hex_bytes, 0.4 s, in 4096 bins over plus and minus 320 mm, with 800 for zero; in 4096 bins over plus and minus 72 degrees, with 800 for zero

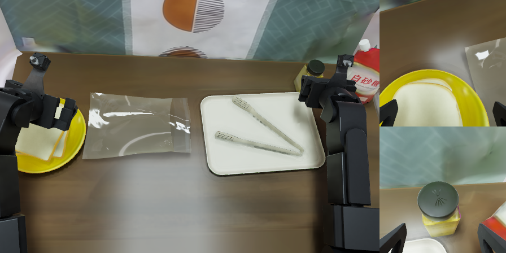R 387 669 459, 4 52 86, 100 1 -5, 75. L -256 655 355, 16 83 54, 95 1 -30, 99. Camera 760, 7 90 43, 100 -8 0

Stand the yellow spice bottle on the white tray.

7D280C8E68007FD8013F7800800800800800800010
